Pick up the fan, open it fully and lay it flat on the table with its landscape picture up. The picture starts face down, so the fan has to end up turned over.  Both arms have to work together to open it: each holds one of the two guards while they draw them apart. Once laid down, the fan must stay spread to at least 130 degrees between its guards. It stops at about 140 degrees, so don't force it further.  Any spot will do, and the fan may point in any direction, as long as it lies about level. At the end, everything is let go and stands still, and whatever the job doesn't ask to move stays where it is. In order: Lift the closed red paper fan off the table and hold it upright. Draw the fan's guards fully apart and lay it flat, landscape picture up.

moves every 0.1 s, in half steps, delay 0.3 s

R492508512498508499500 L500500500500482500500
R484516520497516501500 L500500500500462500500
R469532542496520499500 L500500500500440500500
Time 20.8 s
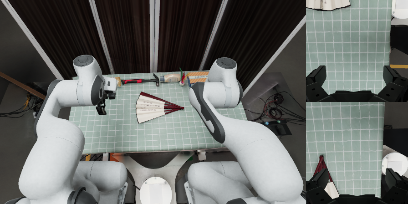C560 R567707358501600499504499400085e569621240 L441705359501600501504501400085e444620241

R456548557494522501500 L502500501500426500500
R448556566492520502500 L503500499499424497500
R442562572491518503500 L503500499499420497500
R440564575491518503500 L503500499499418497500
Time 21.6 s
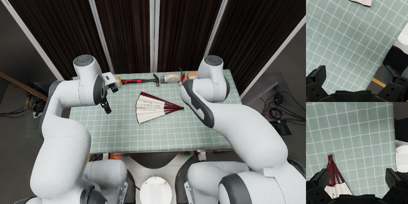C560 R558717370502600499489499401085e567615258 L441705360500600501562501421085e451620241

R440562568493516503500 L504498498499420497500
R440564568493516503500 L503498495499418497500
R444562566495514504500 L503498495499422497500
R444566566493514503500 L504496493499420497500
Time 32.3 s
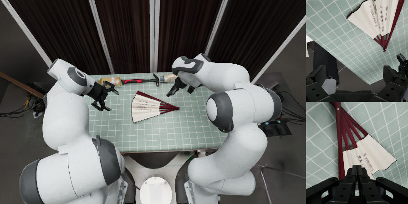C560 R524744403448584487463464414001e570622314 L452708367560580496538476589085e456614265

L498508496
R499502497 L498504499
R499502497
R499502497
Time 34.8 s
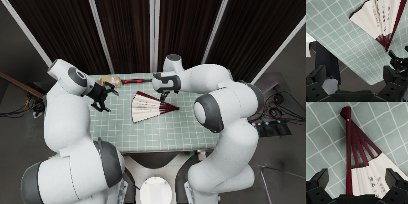C560 R521754402493599490457488411084e560625318 L452708366559581495539477589085e457614264

R497512515
R499508509
R499502504
hold
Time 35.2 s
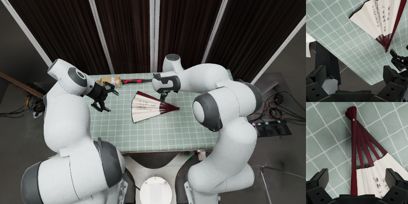C560 R521756405495600491456490411084e560626319 L452708366559581495539477589085e457614265

R502494497
R502494497
R502496497
R502496497
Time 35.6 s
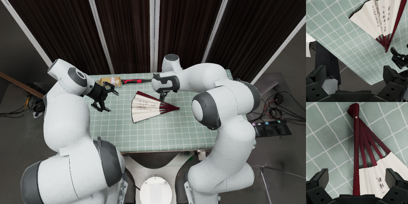C560 R521757406496600491456490411084e559627321 L452708366559581495539477589085e456614265

R502496497
R502496497
R502496497
R502496497
R509518490499500497460
R514538486501500496460
R516542484501500496460
R513552485499500497463
R507556486499500497478
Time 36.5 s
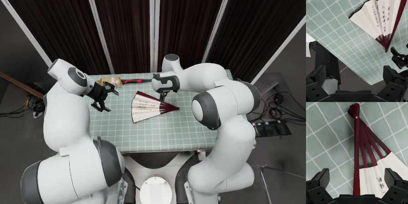C560 R522757406497600492456491411066e559627321 L452708366559581495539477589085e456614265

R504556491499500497489
R502552494
R501542496
R499536497
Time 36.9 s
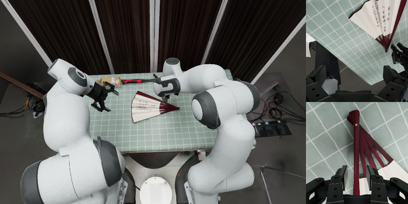C560 R524762404498600492456492411029e559627322 L452708366559581495539477589085e456614265

R498532499
R497532498
R497528498
R497530498
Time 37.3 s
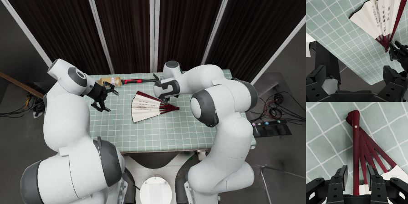C560 R524766403499600492456492411029e559629324 L452708366559581495539477589085e456614265

R497532498
R498530499
R498526499
R498522499
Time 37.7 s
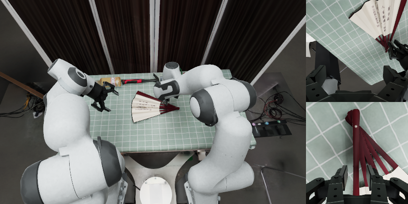C560 R524768403499600492456492411029e559630325 L452708366559581495539477589085e456614265

R498518499
R498516499
R498514499
R498510499
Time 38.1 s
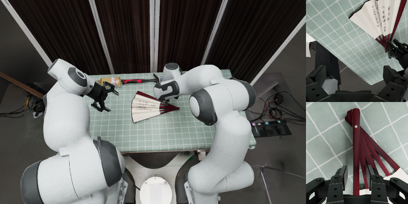C560 R524770403499600492456492411029e558631326 L452708366559581495539477589085e456614265

R500506500
hold
hold
R498504503
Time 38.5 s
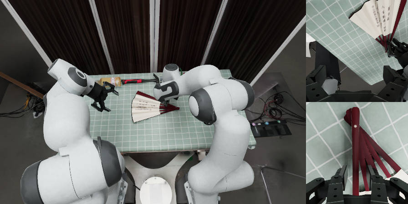C560 R524771403499600492456492411029e558631326 L452708366559581495539477589085e456614265

R497504508
R497506508
R497506508
R497506508
R497506508
R497506508
R497506508
R497508505
R496508502
R496508499
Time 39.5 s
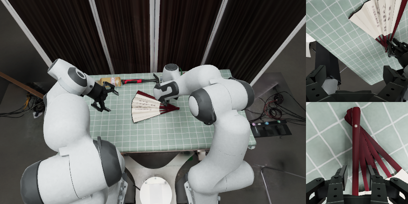C560 R524771403499600492456492411029e558631326 L452708366559581495539477589085e456614265

R496508499
R496506499
R496506499
R496506499
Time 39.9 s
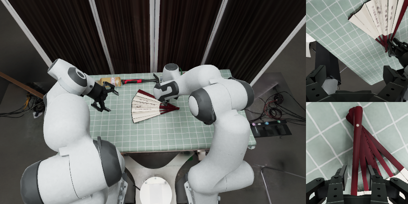C560 R524771403499600492456493411029e558631327 L452708366559581495539477589085e456614265

R496506499
R496506499
R496506499
R496504499
R497500501
R497500501498498499470
R497500501498498499470
R497502501498500499473
R502500497498500499488
R502498497498500499489
R501498496498500499490
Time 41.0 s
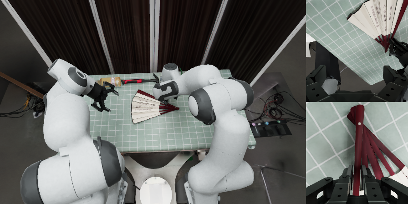C560 R524771404499600492456493411010e558632327 L452708366559581495539477589085e456614265

R501498496498500499490
R501496496
R501496496
R501496496
R501496496
R501484496
R501472496
R502458497
R502444497
R502446497
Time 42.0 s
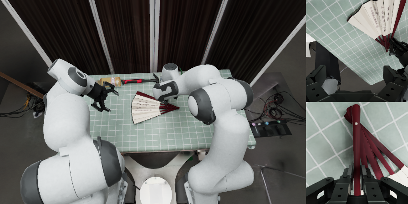C560 R523771404500600492456492411010e558632327 L452708366559581495539477589085e456614265

R502450494
R501458491
R502466489
R501472488
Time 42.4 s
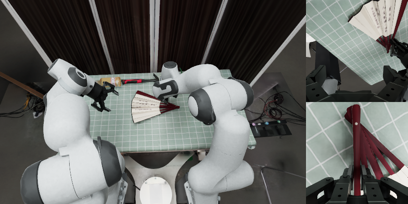C560 R524769405500600491456492411010e558631326 L452708366559581495539477589085e456614265

R499482487
R499492487
R498500489
R499504494
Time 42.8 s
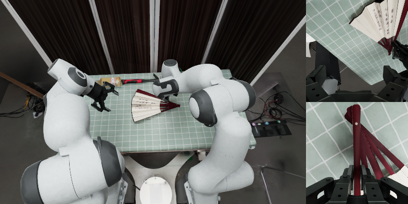C560 R524765405501600492456493411010e558629324 L452708366559581495539477589085e456614265

R498504499
R499502504
R500502507
R500502507
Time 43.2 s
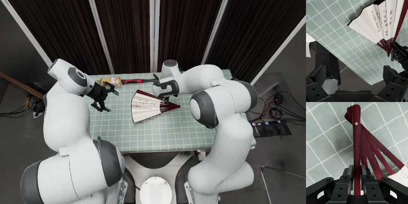C560 R524764402501600491455492411010e558628322 L452708366559581495539477589085e456614265

R500502507
R498502506
R498502503
R498502503
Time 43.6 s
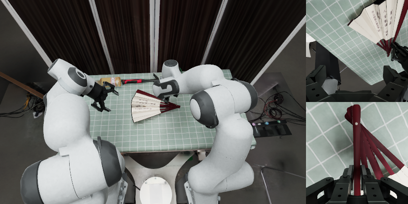C560 R524764403500600491455492411010e558628322 L452708366559581495539477589085e456614265

hold
hold
hold
R499490502501500503490 L497500501499498494500
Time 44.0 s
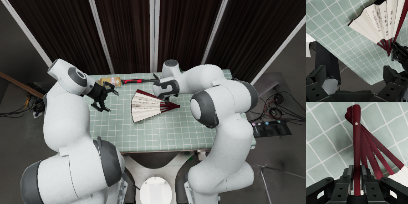C560 R524764403500600492456492411010e559628322 L452708366559581495539477589085e456614265

R499478502501500506490 L493498500498498492500
R499458502499500516490 L487498501497496483500
R500440500498502528490 L482500505496494478500
R502426497498502532490 L481502511496492473500
R508420491497502534490 L485504519496492471500
R507422483497502534490 L493504529495492468500
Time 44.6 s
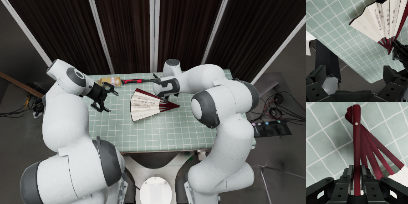C560 R522762404494599491456489411010e560628322 L451708365561579494538477590085e456614265

R503424478495502535490 L498502535496492466500
R501430474495500535490 L504500541496492463500
R499432473495500535490 L504498544496492463500
R498434474495500535490 L508496546495492465500
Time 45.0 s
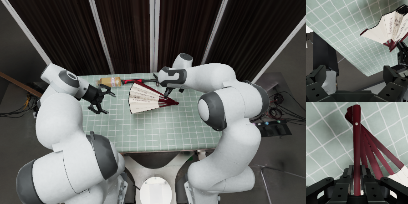C560 R522751406471595491458479412010e565624317 L449709363569572494533476591085e452613269

R498436474495502535490 L509496547496490466500
R495436475495502535490 L514496548496490466500
R493438474495502535490 L516496547496490466500
R491440474495502535490 L519496547496490466500
